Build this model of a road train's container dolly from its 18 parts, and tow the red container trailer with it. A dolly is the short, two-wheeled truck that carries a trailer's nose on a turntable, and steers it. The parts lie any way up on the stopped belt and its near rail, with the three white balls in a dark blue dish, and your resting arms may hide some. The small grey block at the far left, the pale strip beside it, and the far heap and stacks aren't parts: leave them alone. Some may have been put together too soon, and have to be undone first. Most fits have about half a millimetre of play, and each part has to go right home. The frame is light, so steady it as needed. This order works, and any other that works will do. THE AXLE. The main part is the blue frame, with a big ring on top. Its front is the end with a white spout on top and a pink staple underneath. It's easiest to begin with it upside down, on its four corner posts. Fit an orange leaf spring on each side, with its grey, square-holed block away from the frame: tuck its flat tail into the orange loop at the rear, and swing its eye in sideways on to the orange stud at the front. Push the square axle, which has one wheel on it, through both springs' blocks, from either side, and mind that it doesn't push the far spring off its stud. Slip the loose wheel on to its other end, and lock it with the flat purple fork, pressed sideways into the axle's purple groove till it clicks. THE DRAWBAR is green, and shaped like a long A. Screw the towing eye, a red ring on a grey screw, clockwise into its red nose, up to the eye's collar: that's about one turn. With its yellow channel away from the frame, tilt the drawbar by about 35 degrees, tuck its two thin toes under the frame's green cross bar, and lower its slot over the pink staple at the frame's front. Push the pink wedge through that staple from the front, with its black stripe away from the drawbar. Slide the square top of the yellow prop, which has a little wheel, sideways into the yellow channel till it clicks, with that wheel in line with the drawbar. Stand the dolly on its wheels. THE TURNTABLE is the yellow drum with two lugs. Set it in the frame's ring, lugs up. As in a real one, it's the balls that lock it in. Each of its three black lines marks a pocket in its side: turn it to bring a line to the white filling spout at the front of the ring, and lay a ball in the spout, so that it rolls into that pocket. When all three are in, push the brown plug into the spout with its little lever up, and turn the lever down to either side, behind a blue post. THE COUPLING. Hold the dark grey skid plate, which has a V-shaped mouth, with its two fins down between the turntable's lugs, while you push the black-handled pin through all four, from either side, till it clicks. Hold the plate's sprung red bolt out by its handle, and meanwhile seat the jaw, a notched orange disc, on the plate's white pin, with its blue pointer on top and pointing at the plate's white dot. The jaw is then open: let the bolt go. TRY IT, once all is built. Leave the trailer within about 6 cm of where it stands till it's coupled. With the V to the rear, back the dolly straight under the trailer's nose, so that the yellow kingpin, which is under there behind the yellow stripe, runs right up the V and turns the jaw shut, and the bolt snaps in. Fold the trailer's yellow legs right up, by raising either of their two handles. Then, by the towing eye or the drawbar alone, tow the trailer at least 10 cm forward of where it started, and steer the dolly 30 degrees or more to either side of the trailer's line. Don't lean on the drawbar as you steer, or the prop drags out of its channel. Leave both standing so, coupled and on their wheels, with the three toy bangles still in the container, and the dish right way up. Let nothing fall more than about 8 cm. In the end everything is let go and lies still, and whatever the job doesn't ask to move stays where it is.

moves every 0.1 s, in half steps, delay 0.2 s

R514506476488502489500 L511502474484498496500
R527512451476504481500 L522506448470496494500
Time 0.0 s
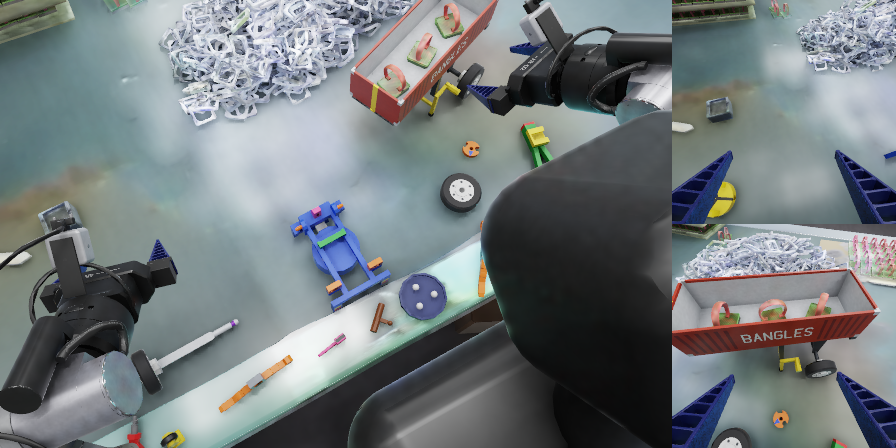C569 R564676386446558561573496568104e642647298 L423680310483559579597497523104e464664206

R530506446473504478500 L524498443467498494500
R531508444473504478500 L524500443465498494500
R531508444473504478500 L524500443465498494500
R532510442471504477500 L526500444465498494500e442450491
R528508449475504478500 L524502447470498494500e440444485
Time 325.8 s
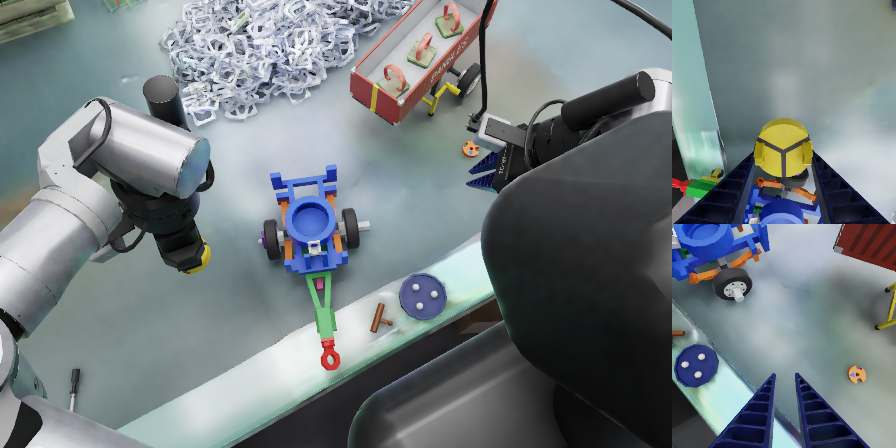C569 R556695345445582516529500596021e650628305 L445688311485598491456501590054e437596257

L539496520
L542496519500496500490
L555498524499492502490
L569498533500494500490e532518543
L539498520e519516525
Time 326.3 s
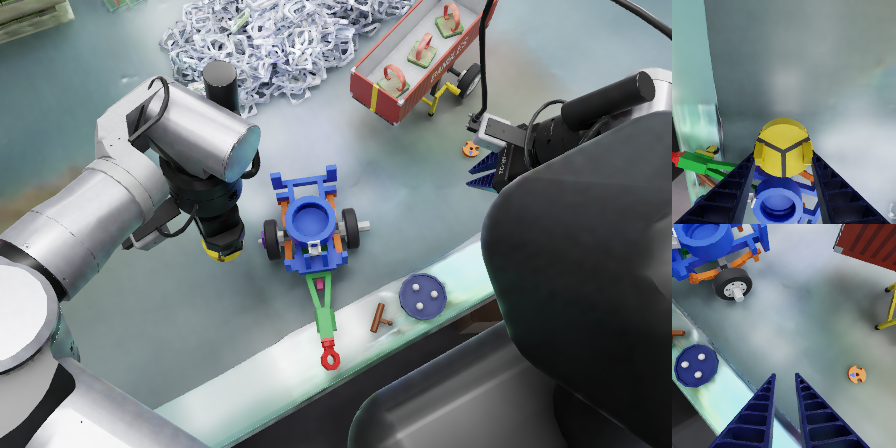C569 R556695345445582516529500596021e650628305 L460688317485598490451501587054e442598266

L540502518500496500490
L553504524499492502490
L567502532502492501490
L539498520
L538502517500494500490
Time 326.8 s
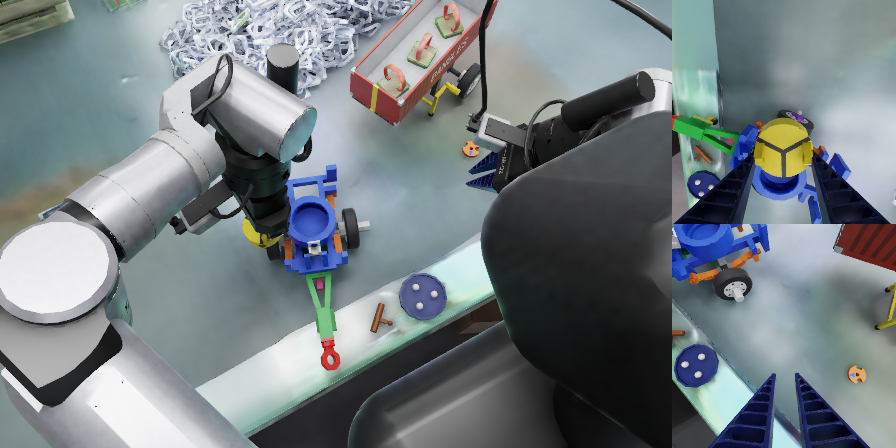C569 R556695344445582516529500596021e650628305 L474689323486598489445501584054e451601275

L546506523499490502490
L551504524500492500490
L536502518502494501490
L524500514
L515508510500498500490
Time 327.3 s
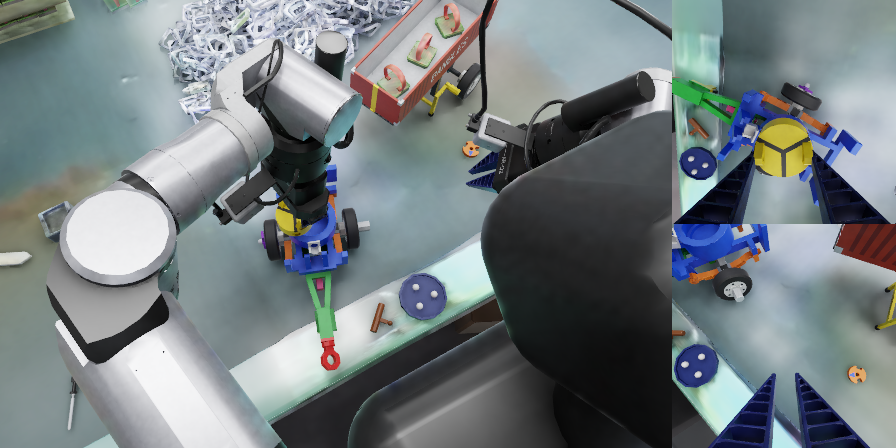C569 R556695344445582516529500596021e650628305 L485690327486598488440502580054e459603281

L507514508500496500490e511518505
L504518504
L505514503
L505510503501498503490
L503512504
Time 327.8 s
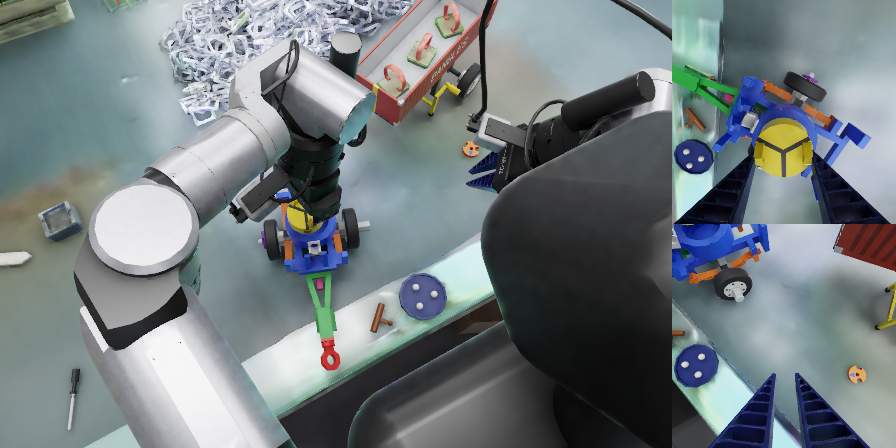C569 R556695344445582516529500596021e650628305 L488693329487598488439502579054e462606283

L503512504
L501512503500498500490
L501508503
hold
hold
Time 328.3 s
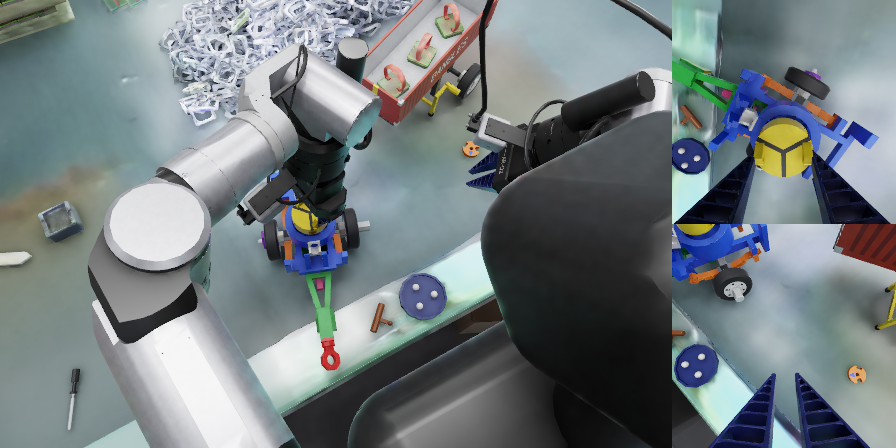C569 R556695344445582516529500596021e650628305 L489696329487598487438502578054e463607284

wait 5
L499500502503500499490
hold
hold
hold
hold
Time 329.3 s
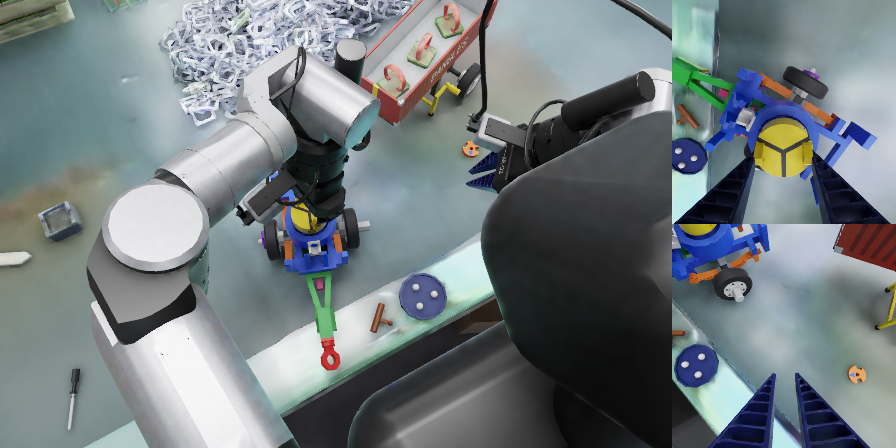C569 R556695344445582516529500596021e650628305 L489696330487598489438501578054e463608283

L501506498
L501510498
L500510500
L502510501
L502512501
L500512500
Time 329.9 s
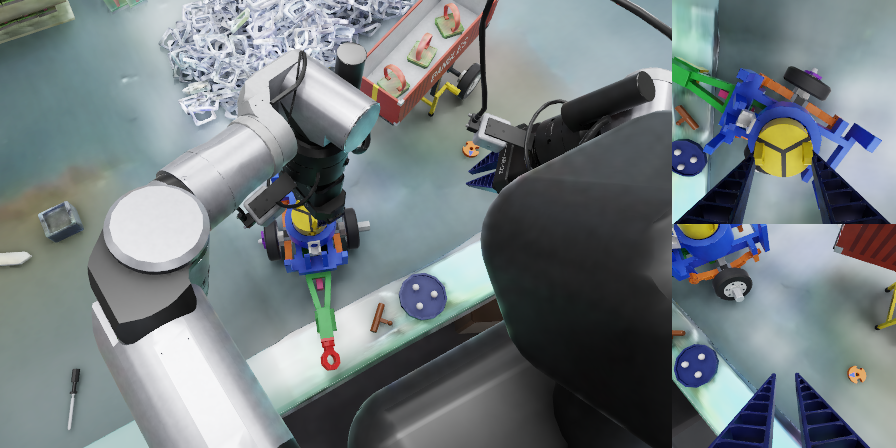C569 R556695344445582516529500596021e650628305 L489698329487598489438501578054e463608283

L500512500
L499512502
L499510502
L500510500
L500512500
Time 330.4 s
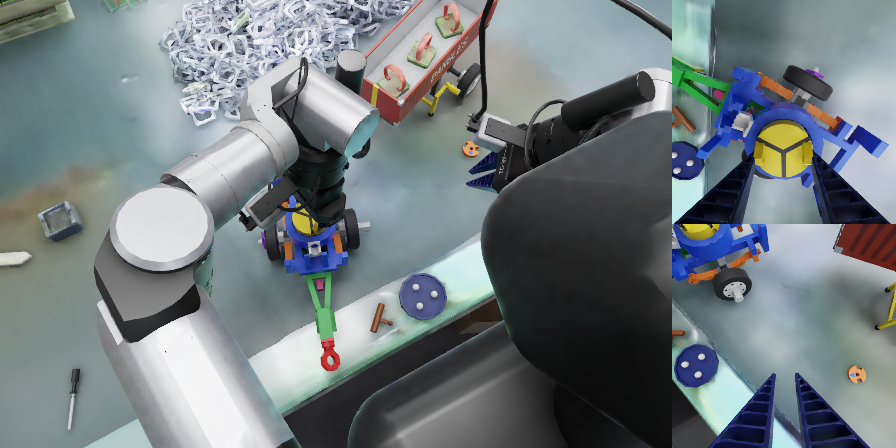C569 R556695344445582516529500596021e650628305 L489701329487598488438501578054e463610284

L500512500
L499512502
L499512502
L500510500
L500500500
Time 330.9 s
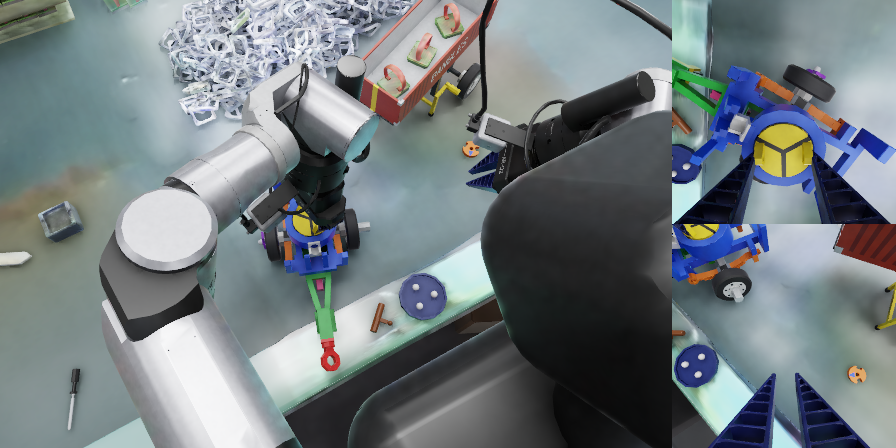C569 R556695344445582516529500596021e650628305 L489703329487598489438501578054e464611284

hold
L500498500
hold
L500500500500500500514
L500500500500500500512
L500500500500500500510
hold
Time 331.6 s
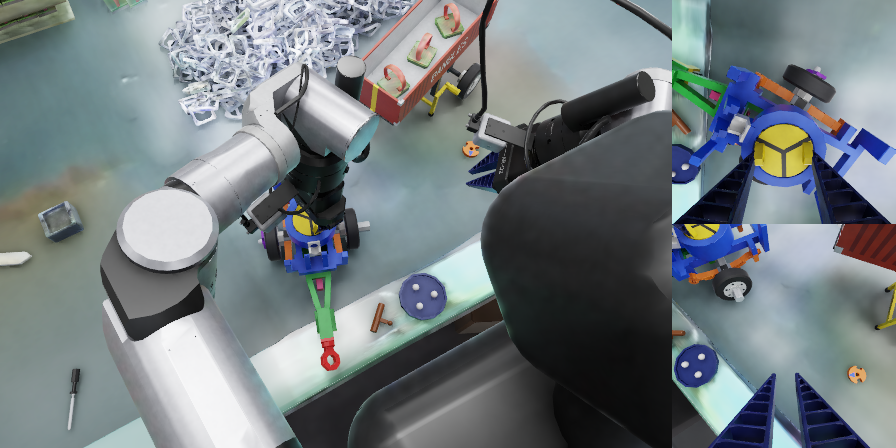C569 R556695344445582516529500596021e650629306 L489703329487598489438501578065e464611284

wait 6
R490512484491512495506 L503480504
R483524467482524491506 L506460505
R473524455480524490500 L507450508
R472524457481524488500 L508450506
R472524457481526488500 L499470497504516497500
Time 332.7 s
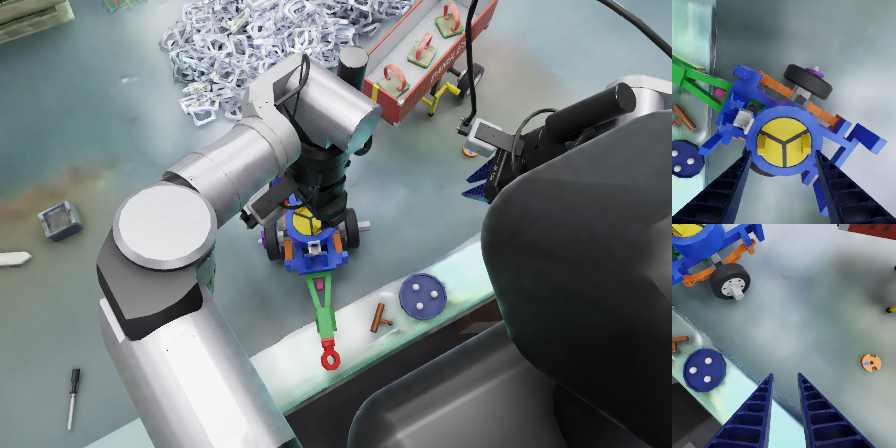C569 R554700339453587515543507590026e645635308 L490697330486598488438501578065e463608283

R472524457481526488500 L492492489505530494500
R474526458482526486500 L488504480505536494500
R475526461485526486500 L490504479505536494500
R476526459485526486500 L489502481505536494500
R476526459485526486500 L489502481505536494500
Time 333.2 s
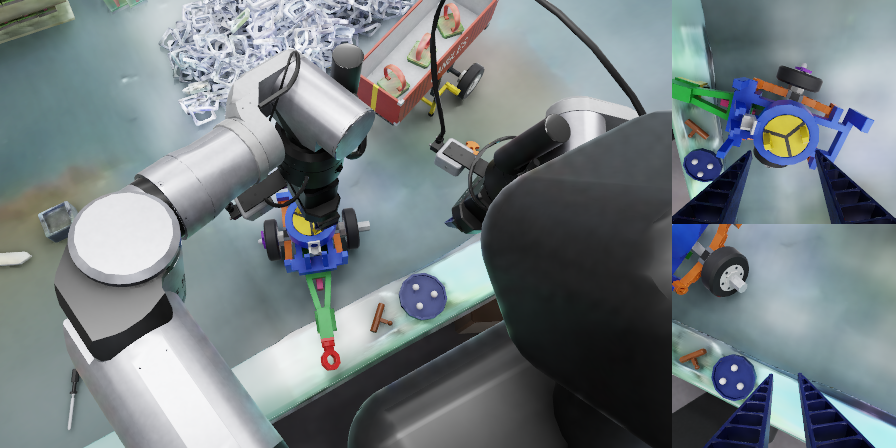C569 R548706328468594511566514574027e631648312 L488693328489599496459499591065e457605279

R476528459488528485500 L489502481506536496500
R476528459488528485500e443514520 L491502482506536496500e466510469
R477528457488528485500e444506526 L490504479506536496500e467512468
R479526462490528484500 L490504479506536496500
R478528460490528484500 L489502481508536497500
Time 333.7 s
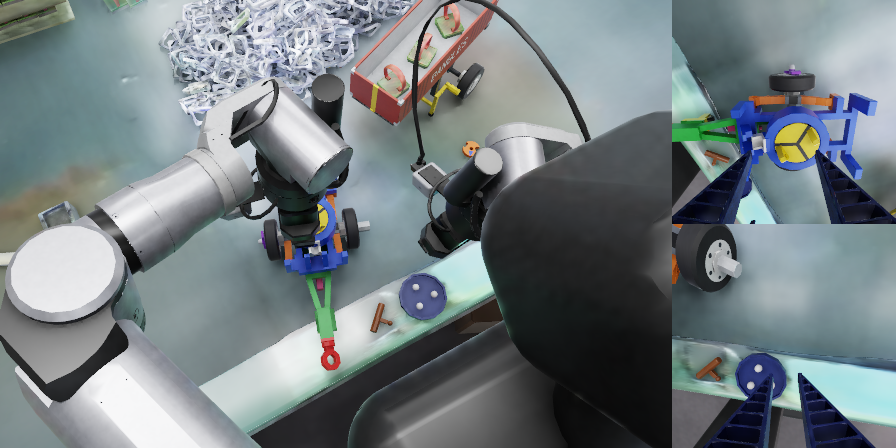C569 R543713318483598505585512551027e615656315 L485694323492600504491495599065e448605272

R478528460492530485500e440510508 L489502481508534497500
R479528458493530483500e442502513 L490502479507536499500
R480526461493528483500 L490502479509536500500
R488516476496516489500 L489504481509534500500
R496506496 L488504478508534502500
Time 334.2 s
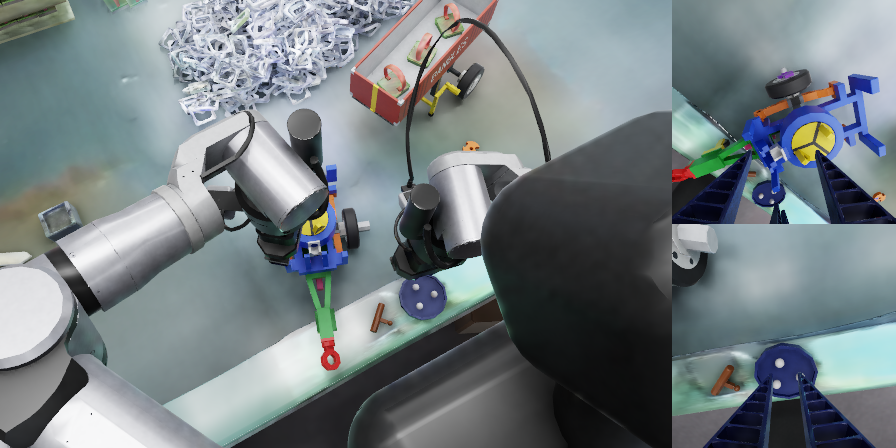C569 R537720307498600500597502524027e602658317 L482693319497599514524487596065e440604263

Re499474533 L488504478510536503500
Re501466543 L488504478510536503500e476508459
R502498505 L488504478508534502500e478508460
L492502480510534503500
L489502481512534504500
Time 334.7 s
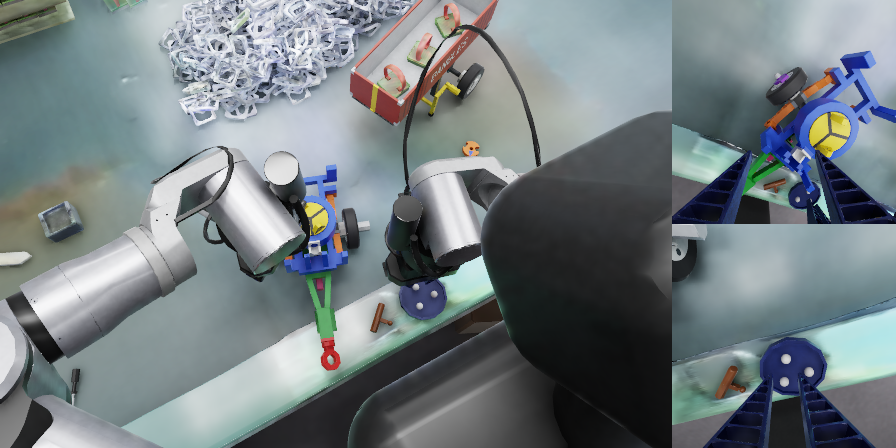C569 R537721306500600500597500523027e598655320 L479694314501597523555480581065e435604254

Re498464539 L490504479511534505500
Re497456546 L488504478511534505500
R502500505 L490502479511534505500
L488504478511532505500
L490504479512534508500
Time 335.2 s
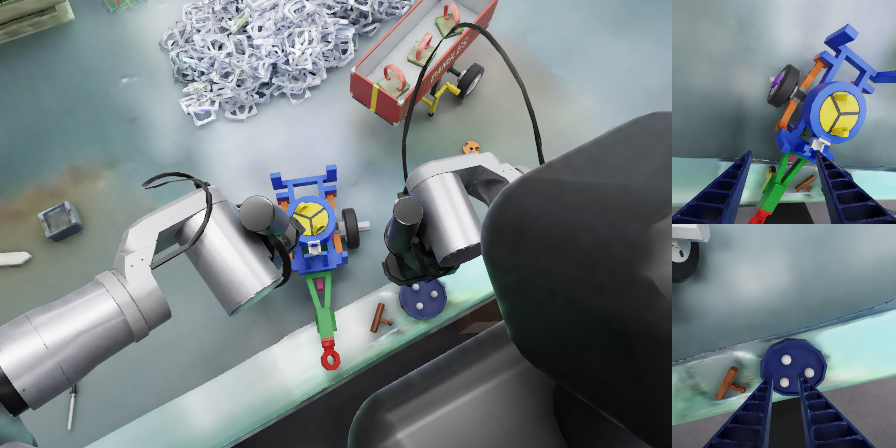C569 R537721306500600501597500523027e597652324 L476694310505594533578476557065e430602244

Re497464532 L488504478512532508500
Re495462536 L491502478512532508500
R502500505 L488504478511532510500
L489504477511532510500e493502456
L488502478512532511500e495500453
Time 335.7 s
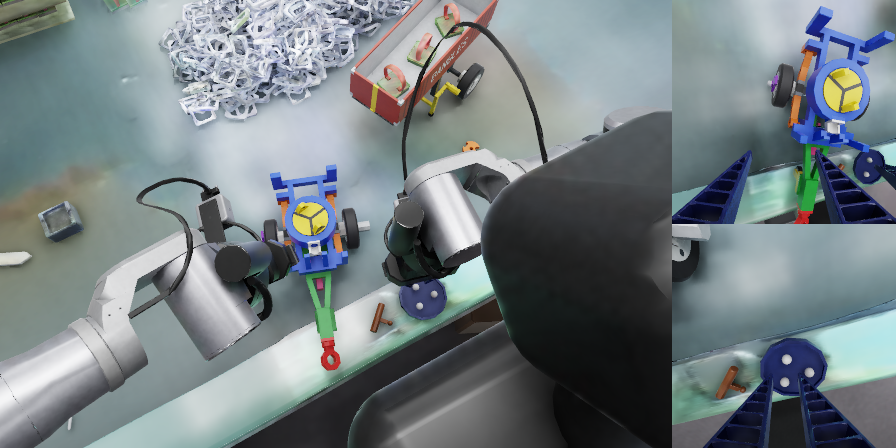C569 R537721306500600501597500523027e597648328 L473694306509591541594478528065e428600234

Re496474521 L490502479513532509500
Re495472522 L490502479512532511500
R502500505 L488504478513530513500
L492504480512528511500
L492504480509522509500
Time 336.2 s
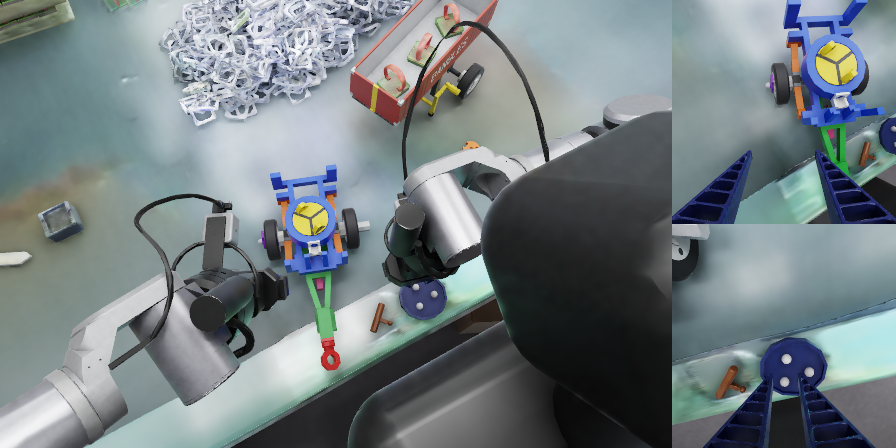C569 R537721306500600500597500523027e596645330 L470694302513586550599488496065e427599224

L492502485507518508500
Re495480513 L496502487507518508500
Re495480513 L493502487507516508500
L494504486508516506500
L496502489506514505500
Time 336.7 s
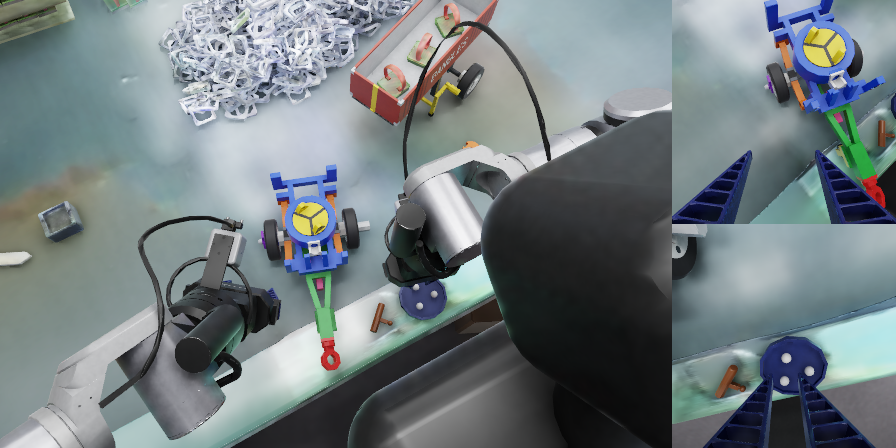C569 R537721306500600500597500523027e596644331 L468695299515583554597497477065e427597218

L498504490501506503500
L502500496
L501500498
hold
hold
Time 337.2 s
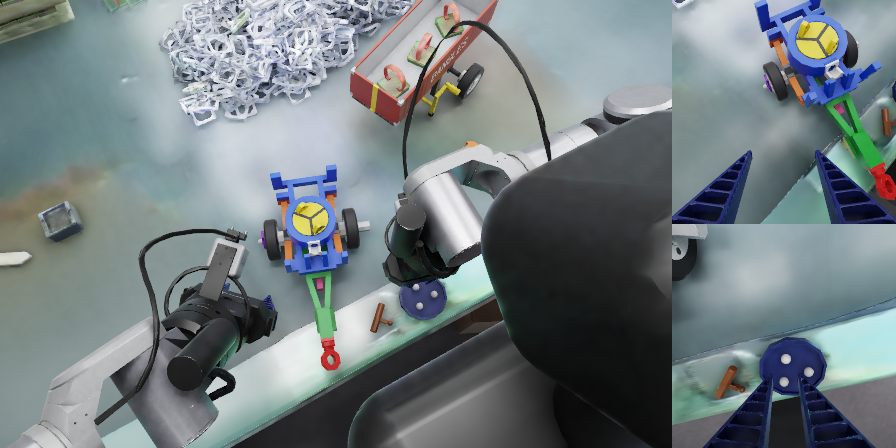C569 R537721306500600500597500523027e596643331 L467695297517582555596500471065e428596216

hold
R500514500
R500524500
R502526496
R502522496
R501516498
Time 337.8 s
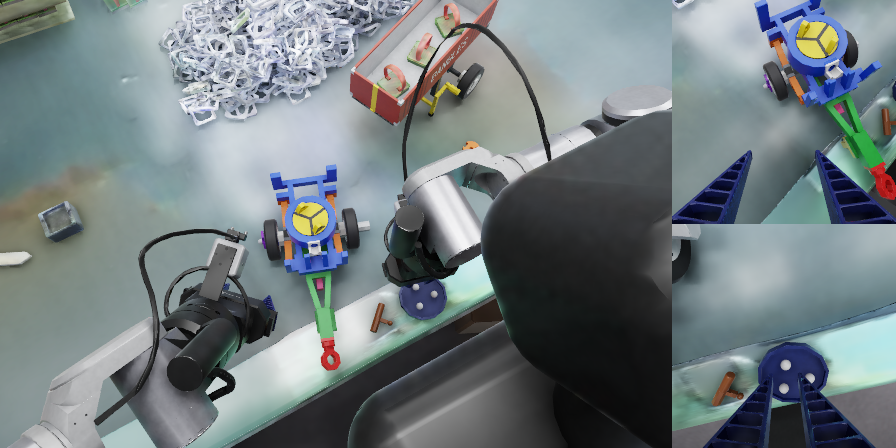C569 R537725306500600501597500522027e596644331 L467695297517582555596500471065e428596215

R499512497
R499512497
R500514496
R499514497
R499514497
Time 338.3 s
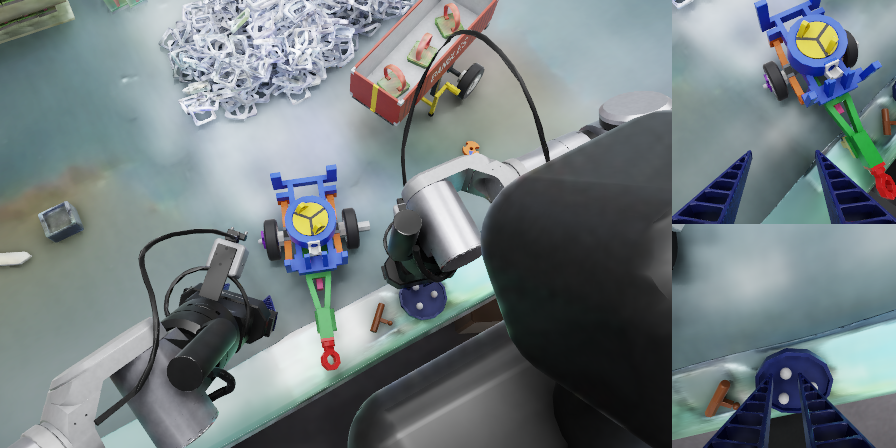C569 R537728307500600501597500522027e596645330 L467695297517582555596500471065e428596215

R501508498
R502504496
R500502496
R500502496
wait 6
R502502496498498499473
R502502496498498499473
